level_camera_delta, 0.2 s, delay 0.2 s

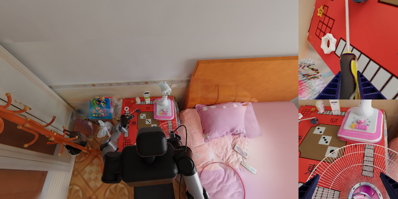R 166 1283 360, -22 57 79, 97 3 24, 103. L -296 1456 623, 4 69 72, 46 63 -63, 29. Camera 1511, -2 86 51, 100 2 0

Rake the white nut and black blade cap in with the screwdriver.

L509504495500500501471
